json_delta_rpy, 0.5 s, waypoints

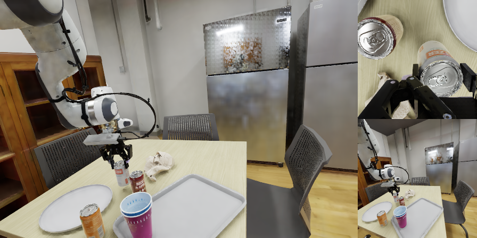R 576 152 119, 2 -2 -100, -16 99 -2, 58. Camera -20 -358 490, 91 33 -25, 31 -94 -11

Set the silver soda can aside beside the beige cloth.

{"arm": {"position": {"x": 7.1, "y": -0.2, "z": -24.5}, "rotation": {"roll": 1.1, "pitch": 1.1, "yaw": 1.8}, "grip": 0.21}}
